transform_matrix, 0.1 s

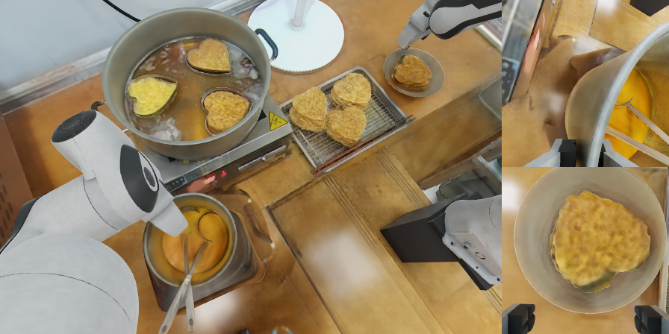R 562 -651 142, 0 0 -100, -6 100 0, 76. L 407 308 302, -32 -7 -94, -92 -23 33, 8. Camera 212 206 928, 28 -16 -95, -50 -87 0
right matrix: -0.998 -0.059 -0.003 0.562 -0.059 0.998 0.002 -0.651 0.003 0.002 -1.000 0.142; gripper: 0.076
left matrix: 0.243 -0.915 -0.322 0.407 -0.970 -0.233 -0.071 0.308 -0.010 0.329 -0.944 0.302; gripper: 0.008

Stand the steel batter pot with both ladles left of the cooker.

right matrix: -0.998 -0.060 -0.004 0.562 -0.060 0.998 0.001 -0.651 0.004 0.001 -1.000 0.142; gripper: 0.078
left matrix: 0.244 -0.910 -0.334 0.409 -0.970 -0.230 -0.080 0.309 -0.004 0.344 -0.939 0.320; gripper: 0.000
